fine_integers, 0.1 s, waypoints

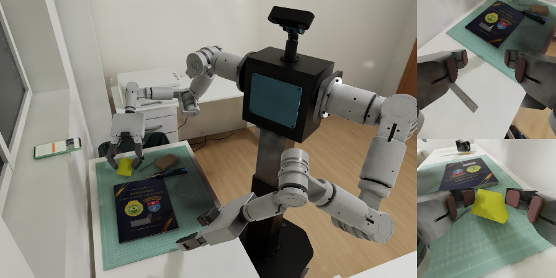R 480 -504 39, 64 57 -51, 64 -77 -6, 51. L 582 29 117, 9 -67 -74, -99 -11 -2, 102. Base. Head 0 46. Camera 1054 515 957, -62 -54 -56, -66 75 0
47996,-50416,3873,-23072,-7975,-12808,5148,58157,2914,11733,19060,-17126,7504,10200,0,0,0,3,7973

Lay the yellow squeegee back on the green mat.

47314,-52190,3572,-22822,-8171,-13166,4047,58169,2912,11724,19028,-17146,7553,10200,0,0,4,0,7931
